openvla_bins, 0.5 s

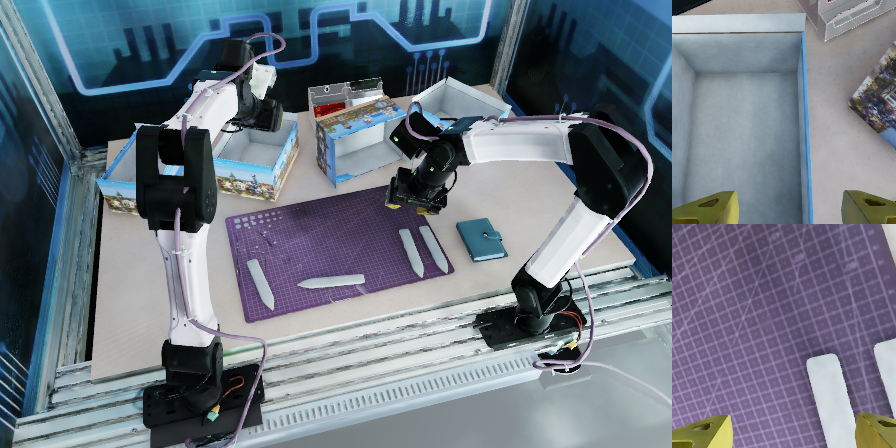R 147 -35 1080, -21 41 89, 97 21 13, 49. L -156 -220 1107, 17 2 99, 97 18 -17, 42. Camera 856, -1 -68 -73

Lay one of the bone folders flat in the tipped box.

132 142 122 106 129 93 120 128 128 128 128 128 128 116
